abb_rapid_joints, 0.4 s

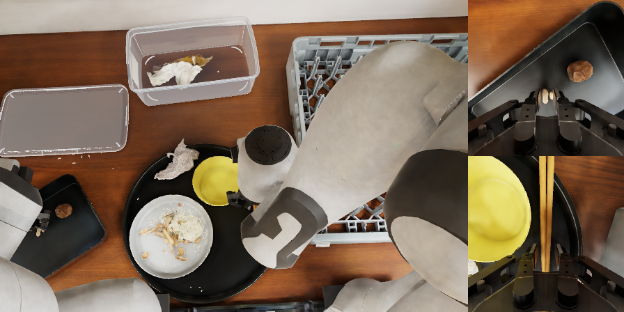R joints 35 9 4 -167 -8 176 -6, 246 -34 32, -1 0 -100, 11 -99 0, 27. L joints 12 8 23 -168 -29 174 22, 219 460 32, -3 -1 -100, -5 -100 1, 20. Camera 24 28 889, 37 -2 -93, -5 -100 0
T_ROB_R: MoveAbsJ [35.0,8.9,3.7,-167.1,-7.6,175.7,-5.5], vmax, fine, tool0;
T_ROB_R: g_MoveTo 27.1;
T_ROB_L: MoveAbsJ [12.3,8.4,23.2,-168.4,-28.7,173.7,21.7], vmax, fine, tool0;
T_ROB_L: g_MoveTo 20.3;

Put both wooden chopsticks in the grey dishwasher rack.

T_ROB_R: MoveAbsJ [35.4,9.0,3.2,-167.1,-8.0,175.9,-5.2], vmax, fine, tool0;
T_ROB_R: g_MoveTo 0.0;
T_ROB_L: MoveAbsJ [4.4,2.4,37.1,-170.1,-9.0,170.2,8.1], vmax, fine, tool0;
T_ROB_L: g_MoveTo 28.0;
